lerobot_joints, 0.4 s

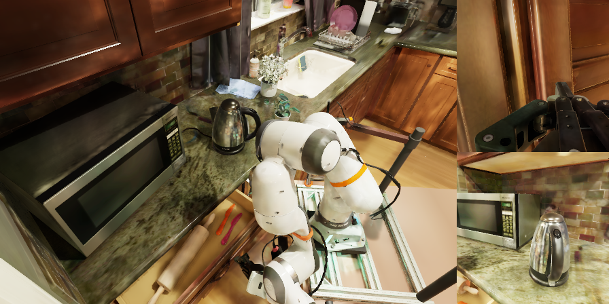R joints 13 36 36 -145 -90 100 87, 346 146 -153, 59 -62 -51, -34 38 -86, 0. Camera 344 591 843, 6 -72 -69, -100 -9 0
{"j1.pos": 13.3, "j2.pos": 35.8, "j3.pos": 36.2, "j4.pos": -144.8, "j5.pos": -89.6, "j6.pos": 100.3, "j7.pos": 86.8, "grip.pos": 0}

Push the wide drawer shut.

{"j1.pos": 6.1, "j2.pos": 31.5, "j3.pos": 30.4, "j4.pos": -145.0, "j5.pos": -98.2, "j6.pos": 105.6, "j7.pos": 80.7, "grip.pos": 0}
